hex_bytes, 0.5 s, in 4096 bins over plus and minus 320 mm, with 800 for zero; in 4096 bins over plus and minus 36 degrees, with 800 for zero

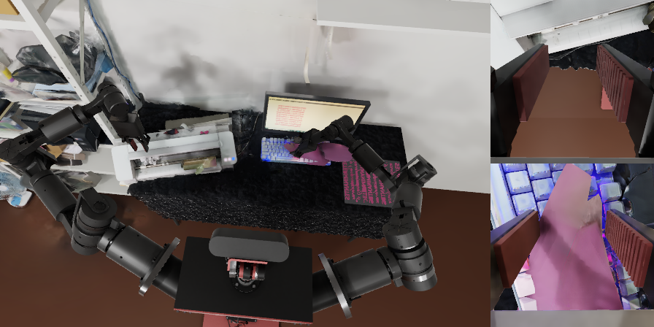R 266 1297 774, -23 91 35, 28 -28 92, 56. L -421 1090 642, 0 100 0, 100 0 -10, 40. Camera 1352, 1 89 46, 100 -2 0

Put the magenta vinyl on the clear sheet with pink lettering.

7E580177A8027FF8006BD800800800800800800873
